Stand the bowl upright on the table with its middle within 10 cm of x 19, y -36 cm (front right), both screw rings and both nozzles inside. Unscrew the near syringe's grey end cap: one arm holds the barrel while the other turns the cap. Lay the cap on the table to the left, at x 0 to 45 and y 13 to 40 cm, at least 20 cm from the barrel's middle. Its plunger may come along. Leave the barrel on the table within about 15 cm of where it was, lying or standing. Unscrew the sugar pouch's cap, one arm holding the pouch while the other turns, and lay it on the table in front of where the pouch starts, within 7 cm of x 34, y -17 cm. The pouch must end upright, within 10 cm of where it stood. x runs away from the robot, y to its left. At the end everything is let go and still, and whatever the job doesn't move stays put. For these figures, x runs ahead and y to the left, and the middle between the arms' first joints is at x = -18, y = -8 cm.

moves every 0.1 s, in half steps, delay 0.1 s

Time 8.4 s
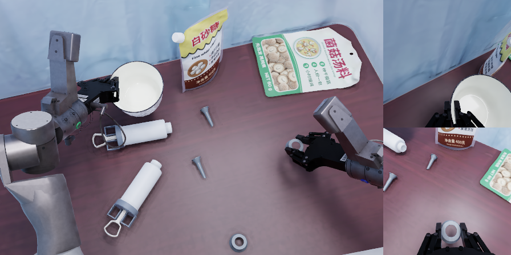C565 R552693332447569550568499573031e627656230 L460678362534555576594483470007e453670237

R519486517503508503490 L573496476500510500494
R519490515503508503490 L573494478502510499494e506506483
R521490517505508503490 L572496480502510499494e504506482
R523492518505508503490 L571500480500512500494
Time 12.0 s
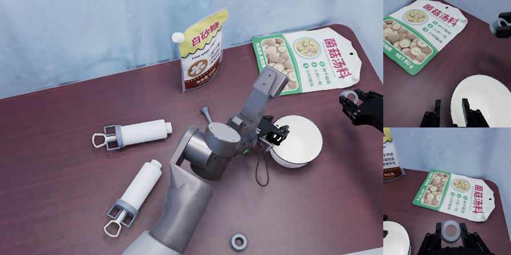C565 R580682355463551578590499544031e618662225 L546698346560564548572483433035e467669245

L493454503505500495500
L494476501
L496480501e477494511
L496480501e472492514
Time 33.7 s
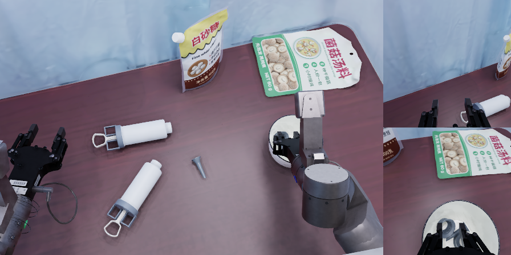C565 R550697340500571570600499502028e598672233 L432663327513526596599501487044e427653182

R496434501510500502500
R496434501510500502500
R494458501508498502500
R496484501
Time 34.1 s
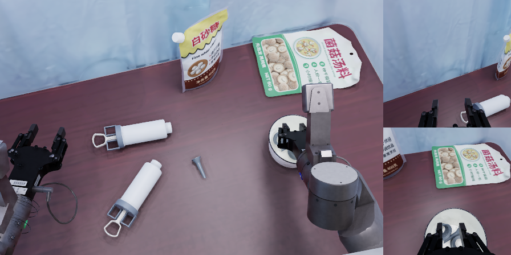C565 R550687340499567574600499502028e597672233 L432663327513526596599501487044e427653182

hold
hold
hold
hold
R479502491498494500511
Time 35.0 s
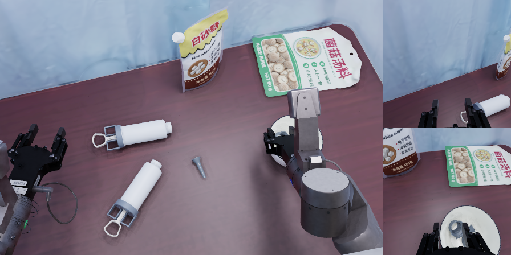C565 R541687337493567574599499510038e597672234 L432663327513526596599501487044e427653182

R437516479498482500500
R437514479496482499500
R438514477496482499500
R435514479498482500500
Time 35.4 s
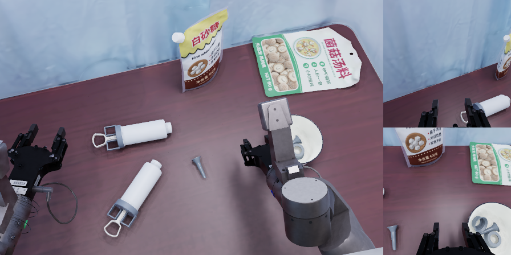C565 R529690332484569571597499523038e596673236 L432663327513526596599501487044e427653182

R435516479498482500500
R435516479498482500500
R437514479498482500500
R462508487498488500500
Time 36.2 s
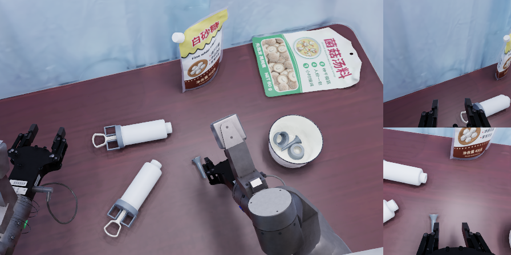C565 R509695325470571564591500542038e592674242 L432663327513526596599501487044e427653182

R480504497500494500500
R483504494500496500500
R483504494500496500500
R483504494500494500500
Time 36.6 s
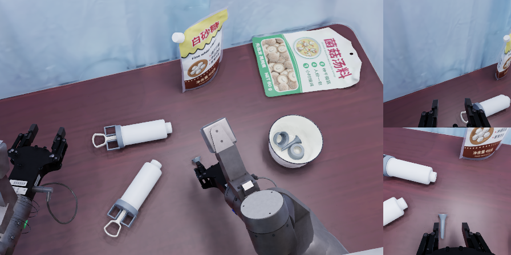C565 R505696323468571563589500545038e593674245 L432663327513526596599501487044e427653182

R484504496e501500521
R486504497499496498500e501500521
R490504500
R494502501
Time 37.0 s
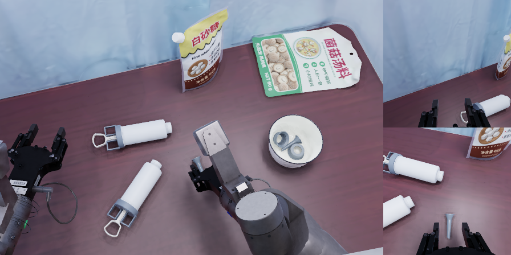C565 R502697322466571561588500548038e592674247 L432663327513526596599501487044e427653182

hold
hold
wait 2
R497514505
R496530509502502500500
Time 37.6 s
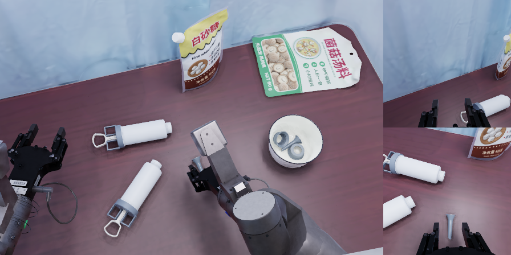C565 R501697322466572561588500548038e592674248 L432663327513526596599501487044e427653182

R497540512
R497542512500502500500
R499540514
R497540512500504498500
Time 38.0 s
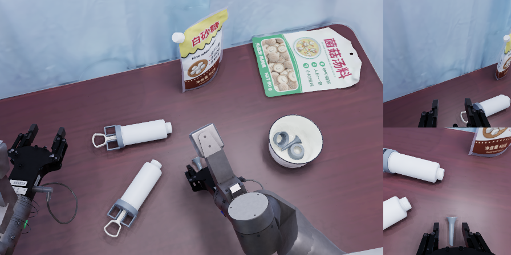C565 R500704325467571562589501546038e593674250 L432663327513526596599501487044e427653182

R501524506500502498462
R498510500498500500462
R500500502500500500475
R500500502500500500494
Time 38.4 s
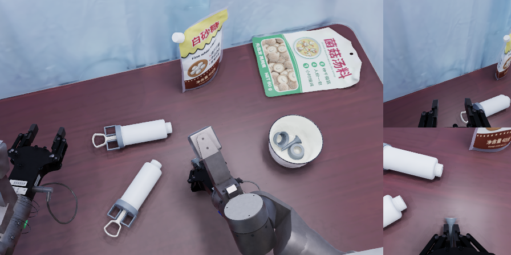C565 R500708326468571563589500545007e593674250 L432663327513526596599501487044e427653182

R502500500500500500494
R502500500500500500494
R514460503500506500494
R525422506502514500494
R538406511503518505494
R551420510501520504494
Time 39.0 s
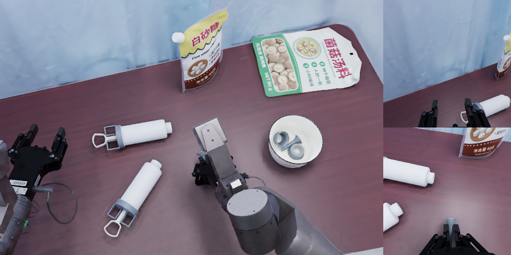C565 R504699327472571565592499540008e591674248 L432663327513526596599501487044e427653182

R562446517501518502494
R558468514501514502494
R566486516502514500494
R568492516501514502494e519496470
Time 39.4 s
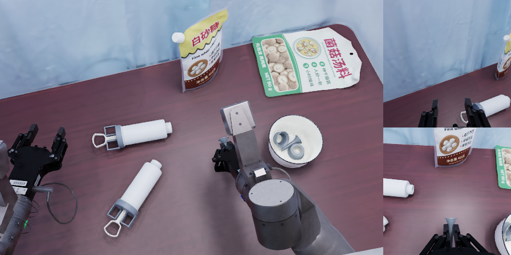C565 R516689330479569569596500529008e590674243 L432663327513526596599501487044e427653182

R570496516500514500494e518496467
R571496515500514500494
R568494516502514500494
R570494516502514500494
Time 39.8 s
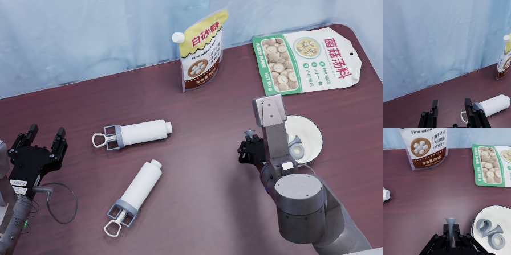C565 R529688334486569571598500520008e594673239 L432663327513526596599501487044e427653182

R568496516500512500494
R570494516502512500494
R570498516502514500494e514492475
R569502514500514500494e512494476
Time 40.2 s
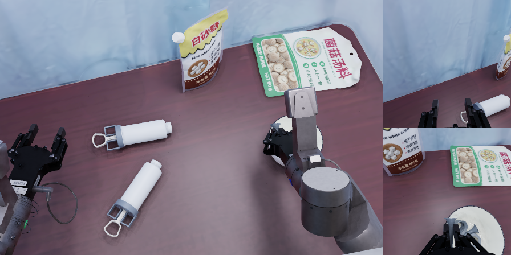C565 R543687338492568573599500511008e600672236 L432663327513526596599501487044e427653182

R561522512496512501494
R553538512496508501494
R537556507494504499494
R524562502493502496494
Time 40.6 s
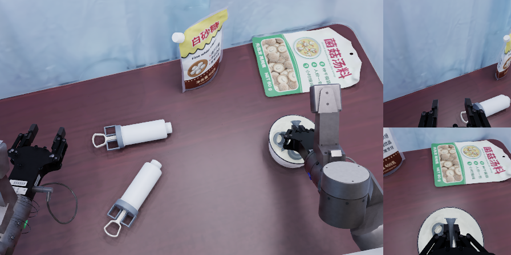C565 R553692340496569572600502504008e603670233 L432663327513526596599501487044e427653182

R513540499495502497494
R506514499498500500522
R502502500500500500522
R502502499500500500517
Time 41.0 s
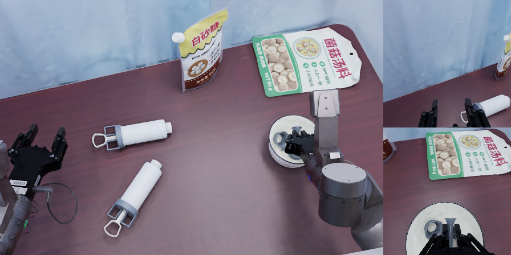C565 R555698341497571571600501504018e605670233 L432663327513526596599501487044e427653182

R502500499
hold
hold
hold
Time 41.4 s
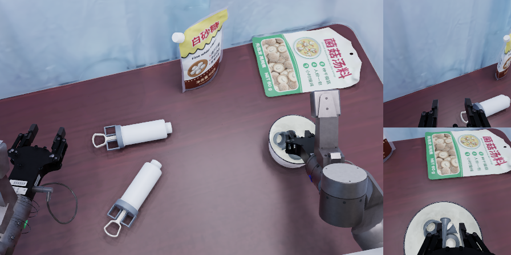C565 R556698341497571571600501503028e606669232 L432663327513526596599501487044e427653182

R500476500504500501500
R500452500508500500500
R500438502510500500500
R500438502510500500500
R500462502506502501500
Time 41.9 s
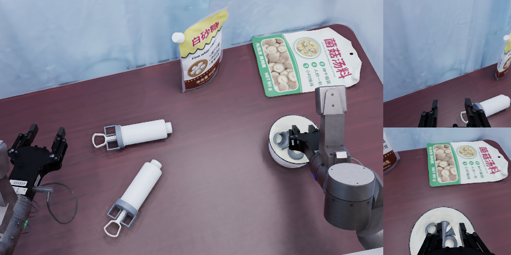C565 R556689340497567574600500504028e605670232 L432663327513526596599501487044e427653182

R500484502
hold
hold
hold
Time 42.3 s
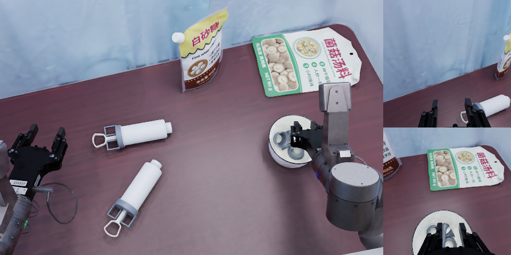C565 R556686340497566575600501503028e605670233 L432663327513526596599501487044e427653182

R476496496500488500537
R453496491499476498537
R435496487497468497525
R429494485497466497507
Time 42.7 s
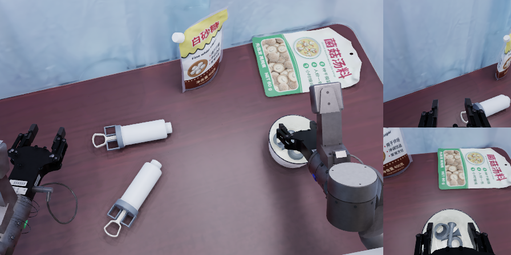C565 R550686339490567573599500514061e606669235 L432663327513526596599501487044e427653182

R430492484499464498500e533492553
R428492481499464498500e537488560
R432492482499464496500
R430492484499464496500
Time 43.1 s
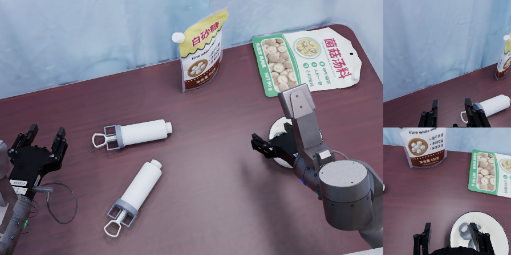C565 R535685335473569567592499538064e611668244 L432663327513526596599501487044e427653182

R432496484497464495500
R432496484497464497500e516482580
R431494486499466498500e518476589
R435494489501466494500
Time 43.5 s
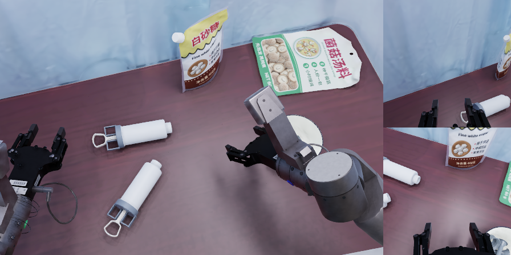C565 R521684331458571556580499560064e613666257 L432663327513526596599501487044e427653182

R431496486499464496500
R433496486497464495500
R439496490499464496500e502454595
R439496490499462496500e507440600
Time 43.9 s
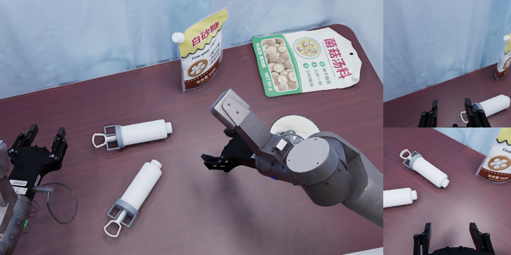C565 R507683326447573542561499579064e612662272 L432663327513526596599501487044e427653182

R451502497502462492500
R453500497501462494500
R460502497501462494500
R463504500504462493500e494424577
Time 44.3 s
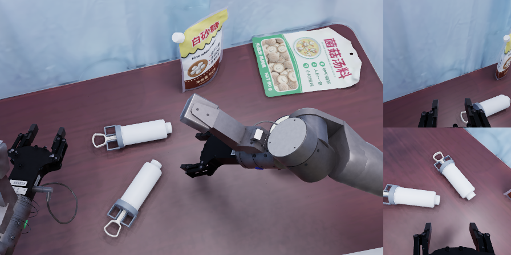C565 R496683323439575524536499593064e612651289 L432663327513526596599501487044e427653182

R467506500504464493500e489422573
R472506504504464493500
R472506504503462495500
R473506502503462495500
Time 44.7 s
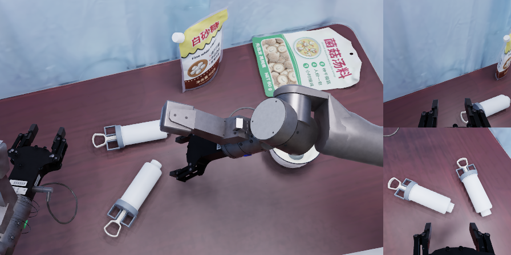C565 R488684320437577505505498600064e608636303 L432663327513526596599501487044e427653182

R475508502504462493500
R475508502504462493500
R477510503504464493500
R479510503501464494500
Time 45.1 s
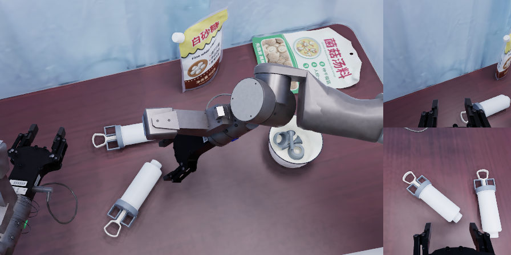C565 R483685318440579490480497598064e602628309 L432663327513526596599501487044e427653182

R481510502501462494500
R483512504503464495500
R483512502503464495500
R483514502504462493500
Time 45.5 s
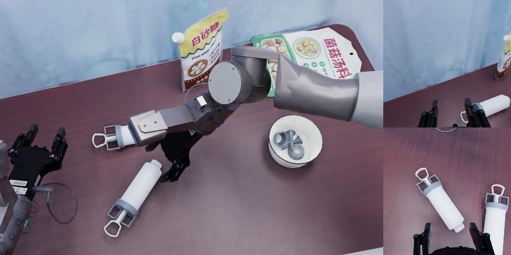C565 R479687317447581474454498589064e592622314 L432663327513526596599501487044e427653182

R483512502504462493500
R485512503503464495500
R490510506503480497500
R493510504503482497500
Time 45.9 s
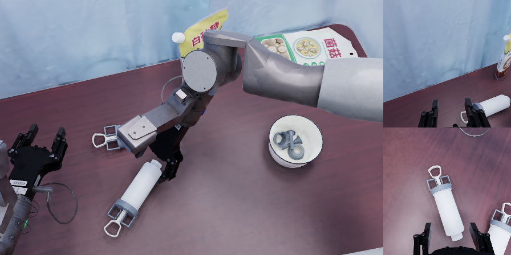C565 R476689316458583464432498574064e579619316 L432663327513526596599501487044e427653182

R494510501501474496500
R493510503501476494500
R493510504503476495500
R491512502503472497500
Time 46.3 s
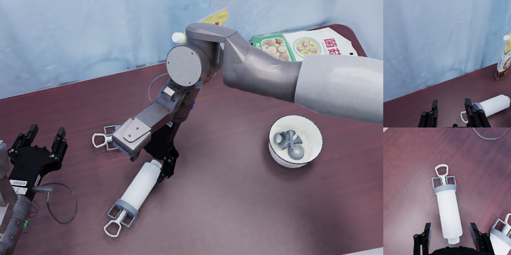C565 R475690316467584458421500561064e570618315 L432663327513526596599501487044e427653182

R493510503503480497500e452480493
R497506503503494497500e478480499
R504504509
R503502505
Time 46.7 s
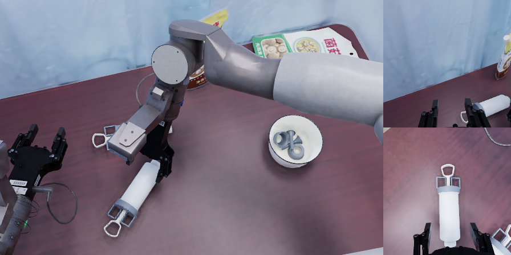C565 R473691316473585455414500552064e563615314 L432663327513526596599501487044e427653182

R503502503
R503502503
hold
hold
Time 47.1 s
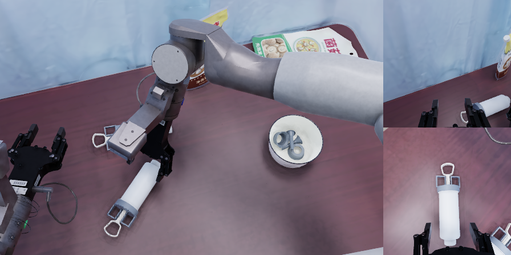C565 R474691316473586456415500552064e563615314 L432663327513526596599501487044e427653182

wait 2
R497520497498498501500
R496540493
R494554488498498500500
R495554486
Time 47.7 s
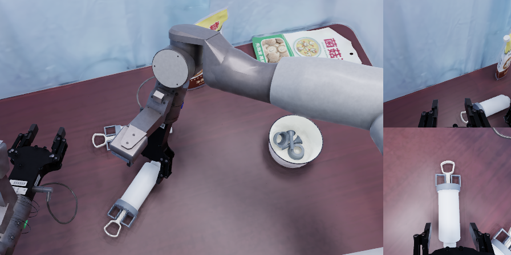C565 R473697316473585455414500551064e561618313 L432663327513526596599501487044e428653182

R493552488498496500500 L515500499511506507500
R494552488e469518484 L527500500519512515500
R496532491498498500460e479506491 L535512498520516519500
R502514499500500498460 L535512498522516522500
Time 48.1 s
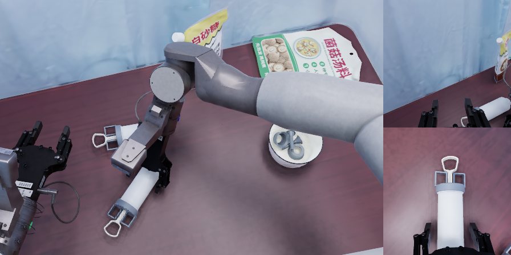C565 R472705314474585454413500549059e557622311 L436662327516517597598510482044e428653181

R500502500500500500460 L537514498521514523500
R500500500500500500460 L537514498521514525500
R500500500500500500460 L537508500521514525500
R500500500500500500460 L537506500519514525500
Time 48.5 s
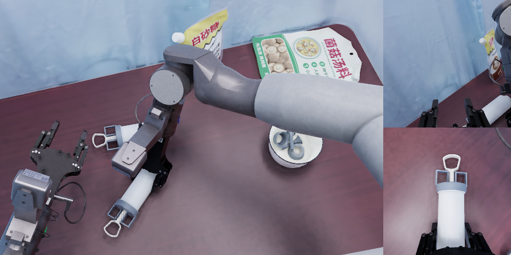C565 R472706313474585454413500549043e557621311 L443663327525505597591532475044e428653182

R504472507501502502490 L533506501517512524500
R509442512503502505490 L528506503513510522500
R510428517503502507490 L524504502512508517500
R515432524502502509490 L524502502512508519500
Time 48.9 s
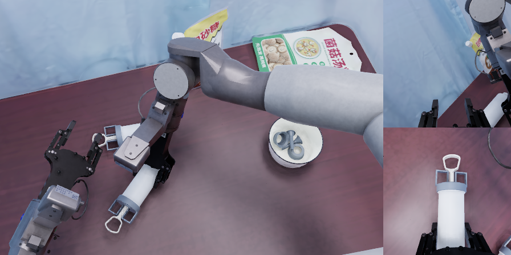C565 R474700315473585455413499550043e561618313 L450664327533499595582550472044e428654184

R524438530504502509490e545452519 L526504502511508521500
R525444533504504507490e541454516 L524502502512508519500
R532458538505502505490 L528502503513508524500
R537466544503502507490 L532502503516508528500
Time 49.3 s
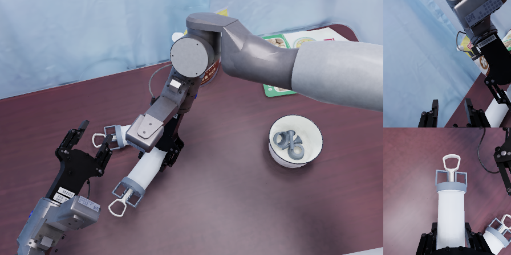C565 R478689321468585458414493551043e570610316 L455665327538496592572564473044e427655186

R542472549502502509490 L536502502515510530500
R541474551502502509490 L538504503515510532500
R542478549503504507490e532478503 L538502503515510532500e507512514
R541478553503504507490e530476503 L536502502515510530500
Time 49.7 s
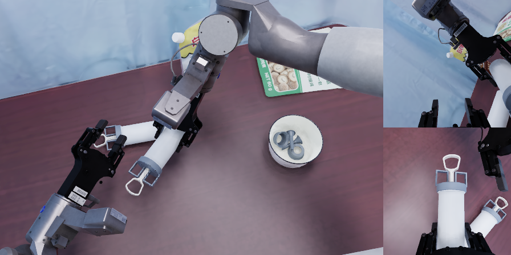C565 R486684330463583459416488552043e578608317 L462666327546496589552582477044e427657189

R546480556505504505490 L536502502515508532500
R546482556504504507490 L536502502515508532500
R545482554504504509490 L538498503515508532500
R545480554504506509490 L538498503515508532500
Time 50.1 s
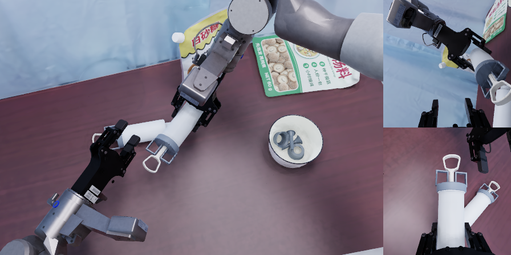C565 R496680341457582462418482554043e585605317 L471667328553499585526595484044e428658192

R543480553506506512490 L538498503513508532500
R543480555507506516490e536488496 L538500503513508532500
R541482553508508518490e542490496 L536498502515508532500
R540486548508510516490 L531498501512506527500
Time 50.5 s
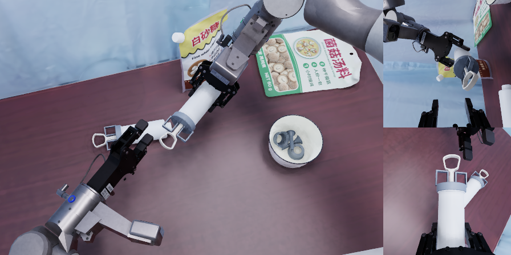C565 R503677350449579467421472555043e591604317 L477668328556504583505600492044e427659195

R531490534507508516490 L524498502510504521500
R521492523507506516490 L522500501508506518500
R516494518507506516490 L522500501508506518500
R515494516505506515490 L520498501508504516500
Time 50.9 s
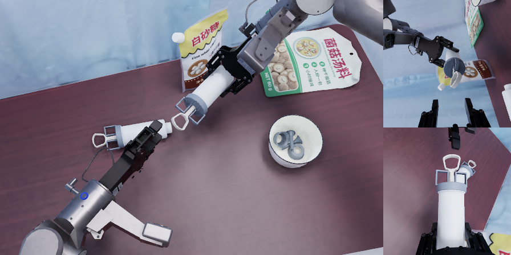C565 R509675357438575475428461558043e598604315 L482668329558508581489599499044e426659197

R512496511503504513490 L516498500507502514500
R507498506502502509490 L510498500504502509500
L510498500504502509500
L512500501504504511500
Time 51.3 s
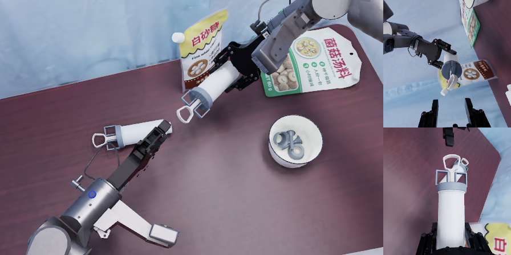C565 R512675360433571478433454559043e602606314 L485668329559509580480598503044e426659198

R496496499 L514500501505504514500
R496496499 L514500501505504514500
R498498500 L511500498504502509500
L504500499
